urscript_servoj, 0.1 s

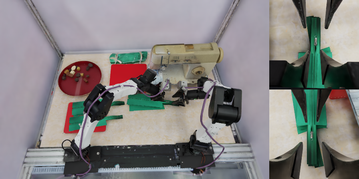R joints -14 97 51 -49 -65 -97, 279 -231 67, 17 89 -41, 98 -19 0, 41. L joints -49 128 95 -14 41 35, 293 -168 66, -16 -83 -54, -98 18 1, 22. Camera -168 6 954, 51 0 -86, -4 -100 -2
servoj([-0.2387, 1.6911, 0.8878, -0.8613, -1.1363, -1.6943]) # right
rq_move(137) # right
servoj([-0.8516, 2.2335, 1.6559, -0.2415, 0.7190, 0.6109]) # left
rq_move(193) # left

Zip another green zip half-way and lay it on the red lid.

servoj([-0.2276, 1.6974, 0.8467, -0.7769, -1.1635, -1.6516]) # right
rq_move(134) # right
servoj([-0.8730, 2.2779, 1.7002, -0.2349, 0.7100, 0.5985]) # left
rq_move(192) # left
